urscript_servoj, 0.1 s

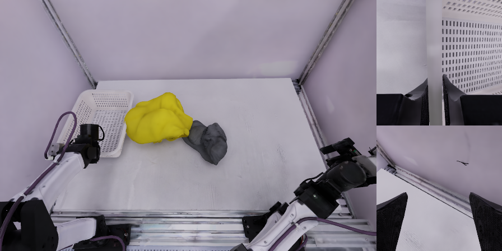R joints -57 25 24 -1 0 14, 157 -526 237, 55 -83 -4, -81 -53 -25, 88. L joints -1 75 43 -30 -37 -85, 295 374 84, 38 58 -72, 91 -8 42, 12. Camera -90 -21 829, 55 -1 -83, -5 -100 -3
servoj([-0.9873, 0.4404, 0.4128, -0.0173, -0.0029, 0.2514]) # right
rq_move(0) # right
servoj([-0.0218, 1.3096, 0.7438, -0.5297, -0.6382, -1.4783]) # left
rq_move(220) # left

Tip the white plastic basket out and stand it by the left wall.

servoj([-0.0247, 1.3136, 0.7456, -0.5574, -0.6374, -1.4804]) # left
rq_move(255) # left
